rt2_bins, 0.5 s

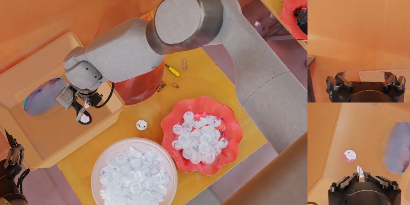R 568 -56 44, 16 6 -99, 95 25 17, 12. L 542 199 271, 96 -14 -25, -14 -99 2, 88. Camera 125 36 1138, 27 -21 -94, -62 -78 0

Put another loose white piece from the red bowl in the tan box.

0 127 129 127 128 129 128 175 128 128 128 128 128 128 0
